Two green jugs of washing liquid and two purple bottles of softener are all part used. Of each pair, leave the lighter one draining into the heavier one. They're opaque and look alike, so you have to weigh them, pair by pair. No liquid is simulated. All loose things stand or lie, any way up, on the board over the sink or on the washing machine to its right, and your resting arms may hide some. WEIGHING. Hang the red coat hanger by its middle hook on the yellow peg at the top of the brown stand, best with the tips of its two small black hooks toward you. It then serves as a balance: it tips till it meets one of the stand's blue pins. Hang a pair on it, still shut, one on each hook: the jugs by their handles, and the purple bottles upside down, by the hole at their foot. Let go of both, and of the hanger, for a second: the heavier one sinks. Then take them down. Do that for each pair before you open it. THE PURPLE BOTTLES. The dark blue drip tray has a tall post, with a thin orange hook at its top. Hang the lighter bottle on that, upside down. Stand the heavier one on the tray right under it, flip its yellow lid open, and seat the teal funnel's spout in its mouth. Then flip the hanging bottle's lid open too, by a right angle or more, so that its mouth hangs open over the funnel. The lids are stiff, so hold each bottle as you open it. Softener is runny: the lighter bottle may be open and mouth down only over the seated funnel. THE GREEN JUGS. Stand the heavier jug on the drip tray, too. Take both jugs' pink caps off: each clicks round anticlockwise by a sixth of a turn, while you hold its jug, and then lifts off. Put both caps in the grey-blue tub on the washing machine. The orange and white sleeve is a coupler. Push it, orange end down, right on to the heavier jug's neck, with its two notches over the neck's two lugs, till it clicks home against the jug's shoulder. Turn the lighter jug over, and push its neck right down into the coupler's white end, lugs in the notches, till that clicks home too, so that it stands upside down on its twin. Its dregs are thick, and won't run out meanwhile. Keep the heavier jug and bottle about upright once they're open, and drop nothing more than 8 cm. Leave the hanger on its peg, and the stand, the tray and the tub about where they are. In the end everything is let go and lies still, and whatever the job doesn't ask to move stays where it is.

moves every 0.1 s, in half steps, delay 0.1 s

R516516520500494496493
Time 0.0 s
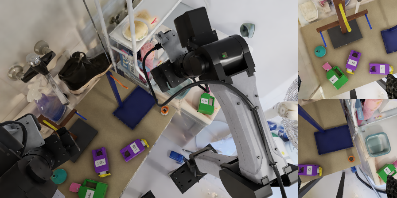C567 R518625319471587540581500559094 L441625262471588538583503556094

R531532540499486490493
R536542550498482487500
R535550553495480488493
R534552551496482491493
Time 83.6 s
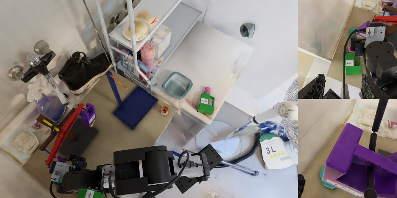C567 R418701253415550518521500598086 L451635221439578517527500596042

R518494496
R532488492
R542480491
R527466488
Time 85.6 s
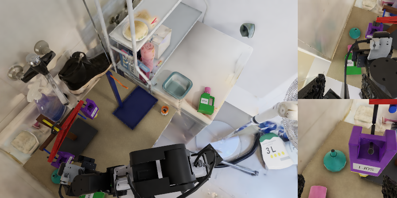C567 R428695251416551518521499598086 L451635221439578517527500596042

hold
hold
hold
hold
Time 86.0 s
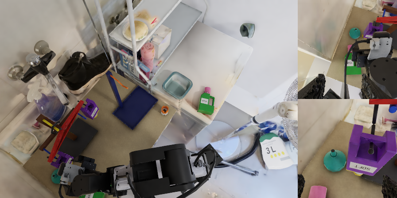C567 R428695251416551518521499598086 L451635221439578517527500596042

hold
hold
hold
hold
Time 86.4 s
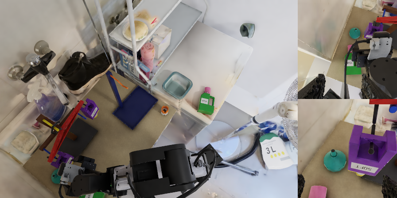C567 R428695251416551518521499598086 L451635221439578517527500596042

hold
R505486528500500509500
R512474552501502519500
R514464562502502526500
R512452573502502529500
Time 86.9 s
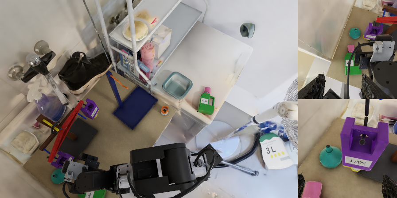C567 R431697255416551520523499597086 L451635221439578517527500596042

R511444570503500531500
R514444565504500530500
R518452567505500528500
R521458566507502524500
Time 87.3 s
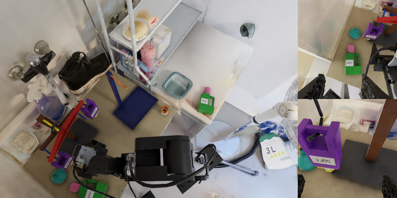C567 R437695269414544527530499595086 L451635221439578517527500596042

R524462568505502523500
R525462571506502522500
R528462570508502523500
R529462568509502521500
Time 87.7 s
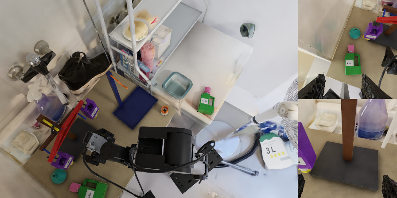C567 R443695280414540533536500593086 L451635221439578517527500596042

R532464566509502521500
R534468567510502519500
R535472565510502519500
R523480565509502516500
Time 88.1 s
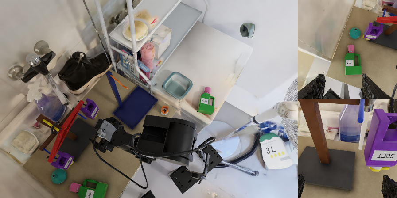C567 R451693293415534541543500590086 L451635221439578517527500596042

R512490561508500514500
R505502553509498509500
R501500544509496509500
R493494530509494509500
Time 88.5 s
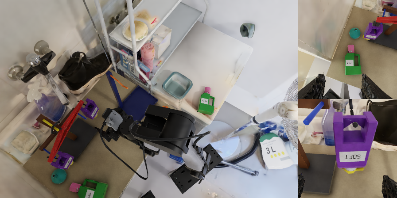C567 R456694304417530547549500587086 L451635221439578517527500596042

R477490521509494509500
R469492515507492508500
R466498511506492506500
R472502510505492503500
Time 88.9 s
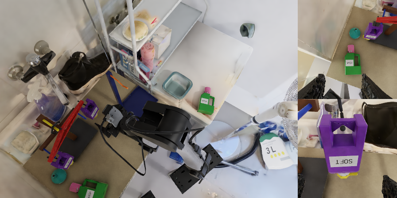C567 R453693307416527547549500587086 L451635221439578517527500596042

R476506510504492502500
R477510508504492502500
R477514508503494499500
R482514508503494499500
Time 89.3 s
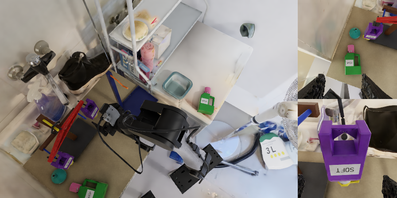C567 R451693309416526547549500587086 L451635221439578517527500596042

R485508506503494499500
R492512502501494498500
R495512502502494496500
R495514502502494496500
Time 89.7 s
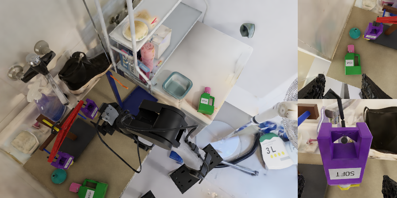C567 R450693309415525547549500587086 L451635221439578517527500596042

R495514502502494496500
R495512502
R497506501
hold
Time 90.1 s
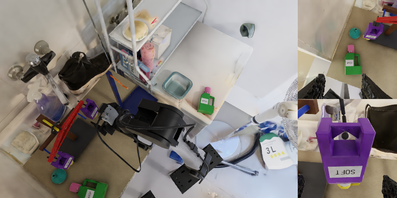C567 R449695309415526545547499588086 L451635221439578517527500596042

hold
hold
hold
hold
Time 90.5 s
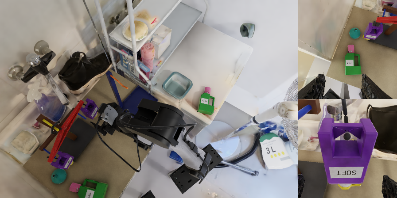C567 R449695309414526545546499589086 L451635221439578517527500596042

R484506512
R470512522500504500500
R471512519
R489512508
R504514500496502495500
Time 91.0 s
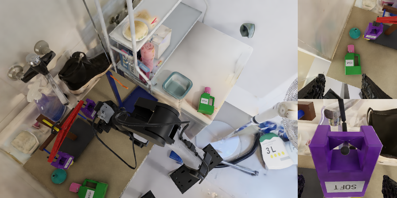C567 R445695312414524545546499589086 L451635221439578517527500596042

R505516498497502494500
R490518506497502494500
R476520514
R467516518498502499500
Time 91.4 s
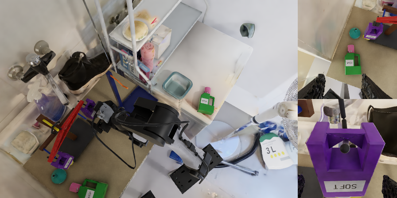C567 R443696313414526545546499589086 L451635221439578517527500596042

R470516518
R485514510
R495510504
R502508501
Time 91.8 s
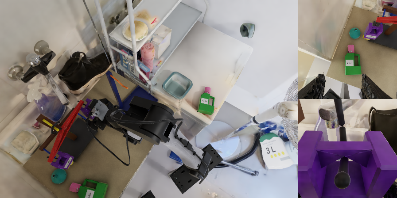C567 R439697315414525545546499589086 L451635221439578517527500596042

R502508501
R502506501
R502506501
R502504501498502499460
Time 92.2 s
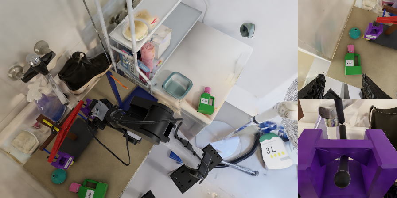C567 R439698315414526545546499589086 L451635221439578517527500596042

R502502501498502499460
R500502500500502500460
R500500500500502500460
R500500500500502500460
